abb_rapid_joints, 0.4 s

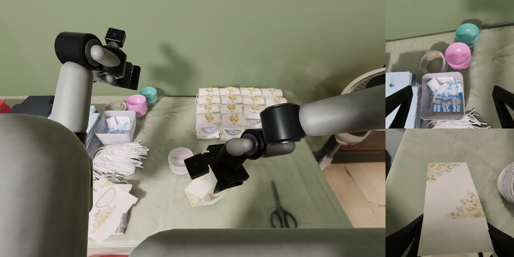R joints -77 45 -96 -125 20 33 -33, 324 7 116, -4 34 -94, 92 38 10, 54. L joints -17 24 10 -127 39 89 19, 593 284 264, 74 13 -66, -2 -98 -21, 90. Torso joints 499. Base. Camera 65 59 566, 71 0 -70, 0 -100 0
T_ROB_R: MoveAbsJ [-76.7,44.5,-95.6,-125.0,20.4,33.0,-33.2], vmax, fine, tool0;
T_ROB_R: g_MoveTo 53.6;
T_ROB_L: MoveAbsJ [-16.6,24.0,10.0,-127.4,39.2,89.3,19.3], vmax, fine, tool0;
T_ROB_L: g_MoveTo 89.5;
Set_torso [499.2];
Set_base [0.0,0.0,0.0];

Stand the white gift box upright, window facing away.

T_ROB_R: MoveAbsJ [-82.4,42.8,-101.5,-121.1,-1.6,10.5,-39.3], vmax, fine, tool0;
T_ROB_R: g_MoveTo 51.5;
Set_base [-0.1,0.0,0.0];
